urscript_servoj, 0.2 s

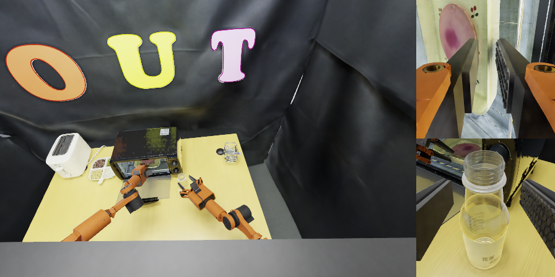R joints 110 -98 -125 -56 21 12 -17, 481 106 183, 71 56 -42, 62 -79 0, 54. L joints -94 -85 123 -67 41 36 23, 620 346 87, 73 8 -68, -67 -7 -73, 14. Torso joints 105. Base. Camera 56 0 982, 66 -1 -75, -1 -100 0
servoj([1.9153, -1.7110, -2.1872, -0.9717, 0.3637, 0.2070, -0.2980]) # right
rq_move(64) # right
servoj([-1.6389, -1.4905, 2.1407, -1.1671, 0.7096, 0.6362, 0.4027]) # left
rq_move(206) # left
set_torso([0.105])
set_base([0.000, 0.000, 0.0000])

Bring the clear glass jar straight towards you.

servoj([1.9667, -1.7360, -2.2062, -0.8839, 0.3740, 0.1704, -0.2850]) # right
rq_move(60) # right
rq_move(199) # left
set_base([0.000, 0.000, 0.0006])
